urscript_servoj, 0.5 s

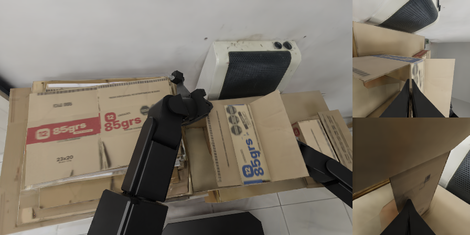R joints -23 22 46 -78 -29 14 7, 480 -12 138, 61 73 -29, 77 -64 0, 0. L joints 41 -31 -40 72 105 15 -56, 550 142 234, 29 -80 -52, 1 -54 84, 2. Camera 315 322 733, 38 -15 -92, -12 -99 11
servoj([-0.3968, 0.3781, 0.8075, -1.3538, -0.5079, 0.2376, 0.1264]) # right
rq_move(255) # right
servoj([0.7166, -0.5343, -0.6898, 1.2634, 1.8283, 0.2560, -0.9840]) # left
rq_move(250) # left

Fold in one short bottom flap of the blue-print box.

servoj([-0.3539, 0.4677, 0.7870, -1.4119, -0.5260, 0.2989, 0.0983]) # right
servoj([0.7241, -0.5337, -0.6930, 1.2617, 1.8275, 0.2584, -0.9919]) # left
rq_move(255) # left
